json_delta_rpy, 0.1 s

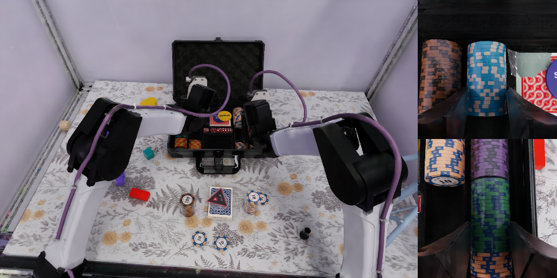R 491 -124 46, 84 -1 -54, 5 -99 9, 39. L 546 73 44, 84 7 -54, 7 -100 -2, 39. Camera -112 -12 712, 65 4 -76, 7 -100 0

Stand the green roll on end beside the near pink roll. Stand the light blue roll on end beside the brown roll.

{"right": {"position": {"x": 3.6, "y": 0.1, "z": 14.6}, "rotation": {"roll": 0.3, "pitch": -0.4, "yaw": 0.0}, "grip": 0.00}, "left": {"position": {"x": 3.2, "y": 0.2, "z": 15.1}, "rotation": {"roll": -0.1, "pitch": -0.5, "yaw": 0.2}, "grip": 0.00}}
